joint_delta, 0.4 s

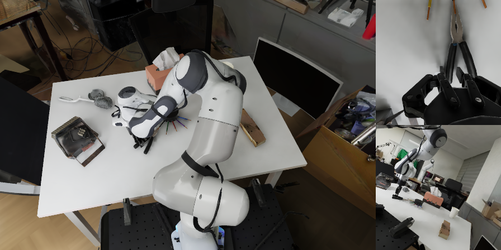R joints -23 55 43 -119 -69 144 -63, 476 231 18, 0 0 -100, -74 -67 0, 36. Camera -303 51 1146, 61 -4 -79, -7 -100 0

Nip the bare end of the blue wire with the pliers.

R500500499500500500500464
